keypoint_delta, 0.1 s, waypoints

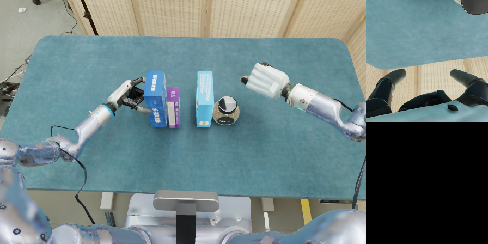R 241 656 482, 22 77 60, -94 0 35, 66, tips 3 90 122, -9 146 136, -17 81 89, -32 82 77, -48 76 69. L -120 721 466, 100 -1 -5, 5 1 100, 96, tips 15 72 135, 26 158 140, 39 79 103, 47 79 80, 66 76 77. Camera 849, -1 89 46, 100 1 0

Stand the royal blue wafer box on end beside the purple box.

R499500499507501499494501504t500501499i500500500 L498506500501502506499500491t500500500i500500500
